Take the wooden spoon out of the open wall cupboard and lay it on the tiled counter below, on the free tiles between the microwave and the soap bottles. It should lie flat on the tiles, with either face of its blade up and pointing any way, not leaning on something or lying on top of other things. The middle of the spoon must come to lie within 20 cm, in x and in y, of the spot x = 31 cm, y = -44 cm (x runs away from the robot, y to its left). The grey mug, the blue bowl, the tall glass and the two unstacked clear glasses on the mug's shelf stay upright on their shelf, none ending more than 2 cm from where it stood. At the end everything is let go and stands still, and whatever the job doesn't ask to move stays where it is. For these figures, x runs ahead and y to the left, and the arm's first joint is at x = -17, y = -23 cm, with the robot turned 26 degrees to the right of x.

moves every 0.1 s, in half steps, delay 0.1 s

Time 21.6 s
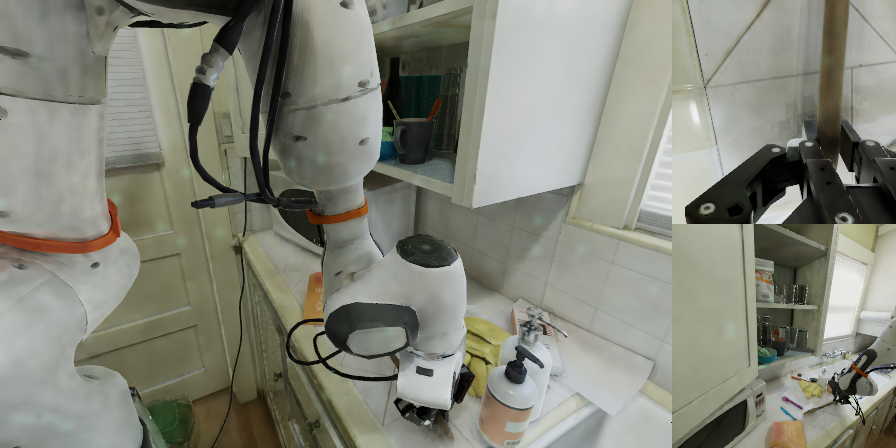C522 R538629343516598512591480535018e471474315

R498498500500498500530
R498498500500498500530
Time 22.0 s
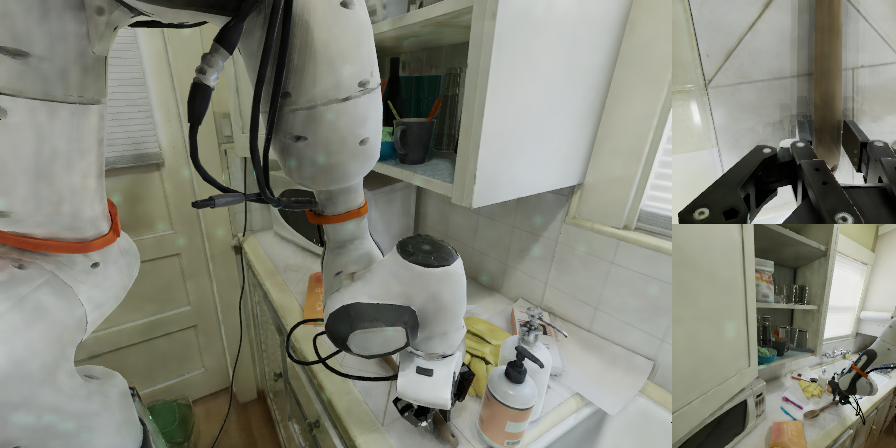C522 R538629343516598512591481536035e471474315

R500498498500500500512
hold
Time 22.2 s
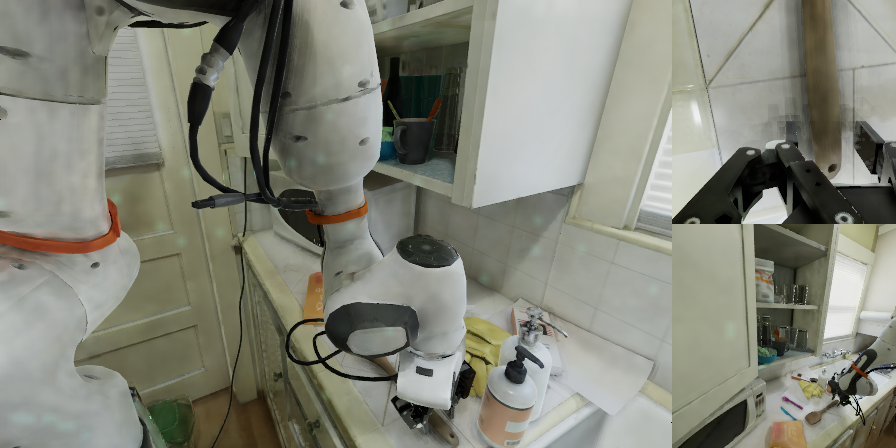C522 R538629343516598512591481536047e471474315

hold
hold
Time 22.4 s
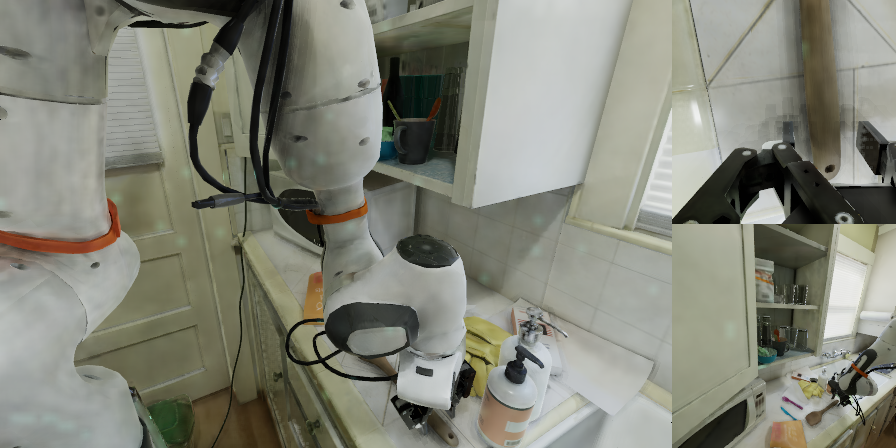C522 R538629343516598512591481536047e471474315

hold
hold
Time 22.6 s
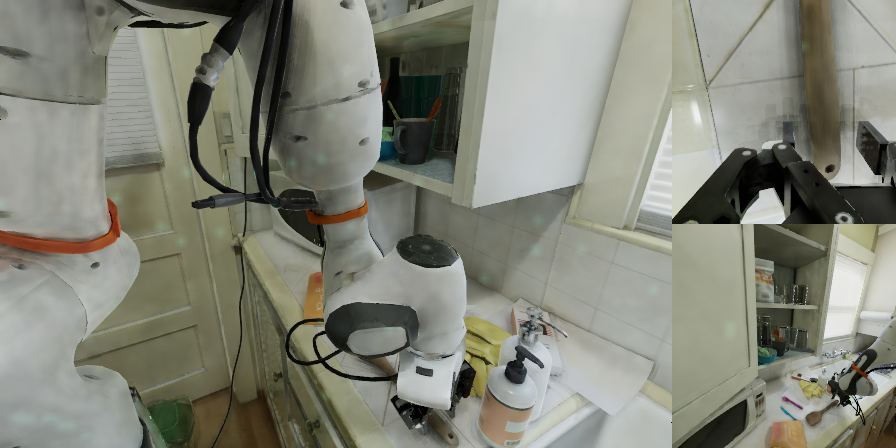C522 R538629343516598512591481535047e471474315

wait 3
R498478500
R498458500
R496430498
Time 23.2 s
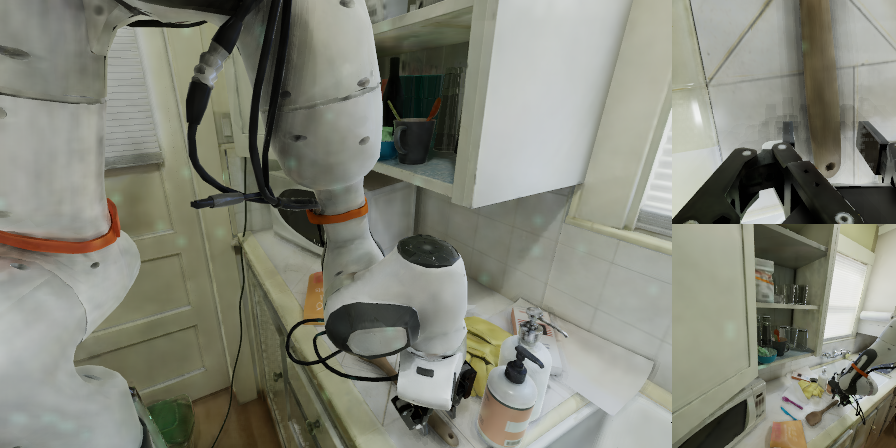C522 R538628342516598512592481536047e469473315

R492408498
R480386497
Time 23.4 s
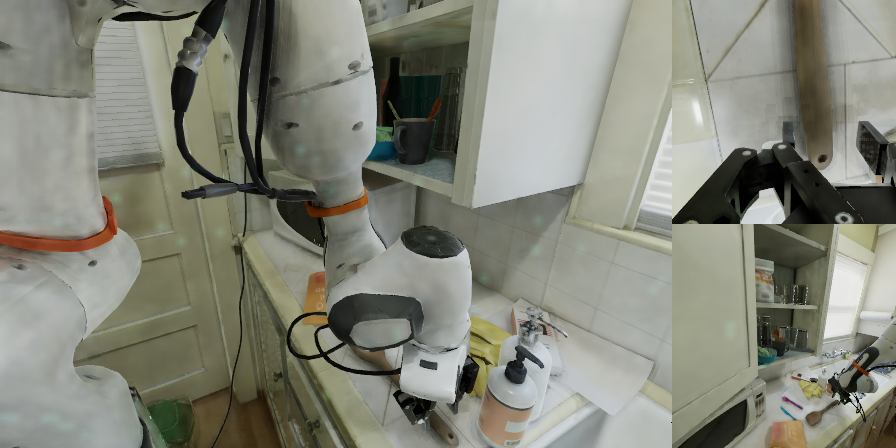C522 R539623343515598513591481536047e465470315

R470374495
R458370494
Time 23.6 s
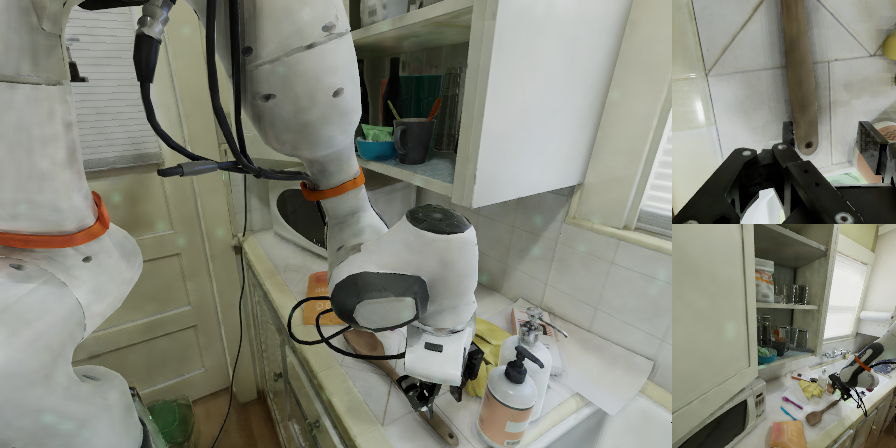C522 R539615343515598513591482536047e457467315

R452370492
R460408492
